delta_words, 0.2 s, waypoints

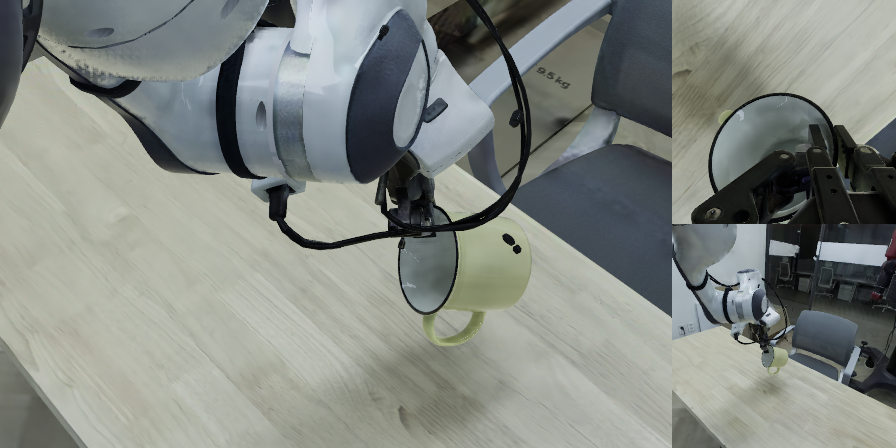R 78 632 622, 22 96 19, 9 -21 97, 11. Camera 770, 0 72 70, 100 0 0

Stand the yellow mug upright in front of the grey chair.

R right 13 up 19 away 4 tipaway 3 cw 9 tipleft 9 close 11
